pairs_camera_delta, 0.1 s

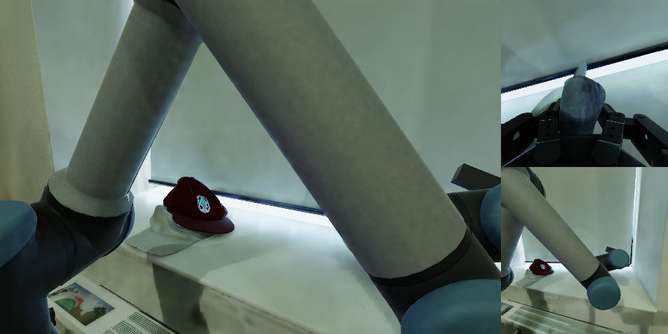R 344 120 535, 30 25 92, 82 44 -38, 37. Camera 339, 0 -98 -20

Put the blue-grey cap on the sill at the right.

position x=-4 y=-19 z=-9 rotation rx=-0.1 ry=+0.3 rz=-0.4 grip=-37
